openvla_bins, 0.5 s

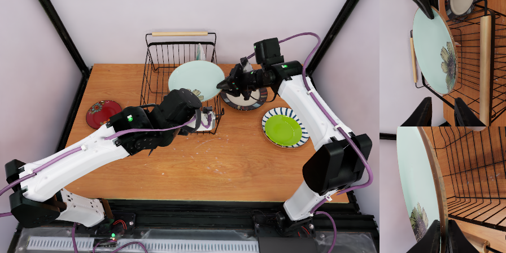R 105 -133 762, -71 4 71, 59 58 56, 6. L -13 -61 651, 25 -40 88, -2 91 42, 20. Camera 851, -1 -52 -85

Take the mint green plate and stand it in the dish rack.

128 128 128 128 128 128 0 128 128 128 128 128 128 57
